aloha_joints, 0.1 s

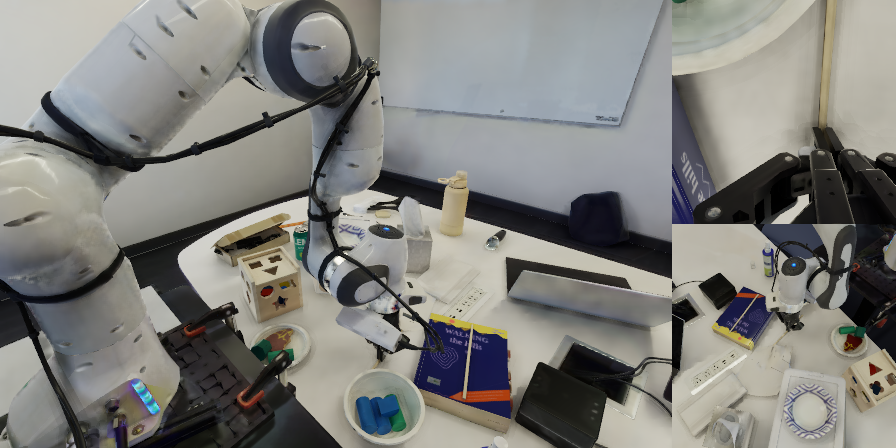R joints -18 51 0 -128 -5 181 -23, 461 -134 13, 2 0 -100, -15 99 0, 4. Camera -11 -472 650, 63 64 -44, 71 -71 -2
[-0.320, 0.891, 0.007, -2.228, -0.086, 3.152, -0.402, 0.05]

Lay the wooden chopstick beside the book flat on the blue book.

[-0.323, 0.892, 0.008, -2.225, -0.099, 3.149, -0.399, 0.00]
